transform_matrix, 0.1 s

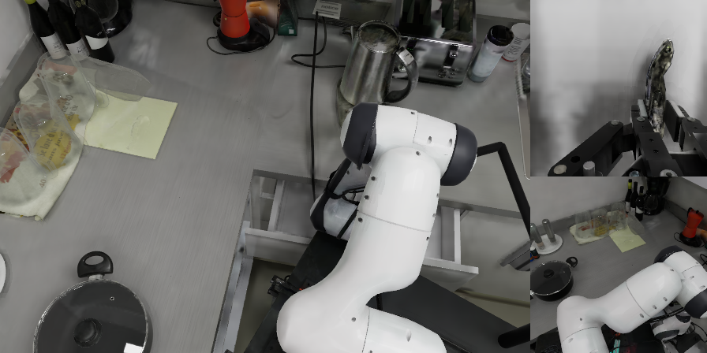R 421 92 -147, 6 -2 -100, -94 -34 -6, 21. Camera -174 62 1142, 42 25 -87, 52 -85 0
matrix: 0.339 -0.939 0.065 0.421 -0.940 -0.341 -0.017 0.092 0.038 -0.055 -0.998 -0.147; gripper: 0.021

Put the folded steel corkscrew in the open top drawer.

matrix: 0.348 -0.934 0.086 0.423 -0.937 -0.349 0.001 0.096 0.029 -0.081 -0.996 -0.160; gripper: 0.000
